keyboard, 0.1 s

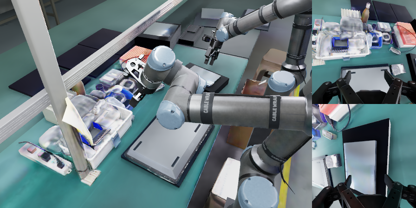R 329 829 1340, -32 86 -38, 56 50 66, 87. L -67 620 759, -27 85 45, 58 -23 78, 87. Camera 936, 0 66 76, 100 1 0

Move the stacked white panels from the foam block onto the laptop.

L> d21 f15 w29 i1 e1 l1
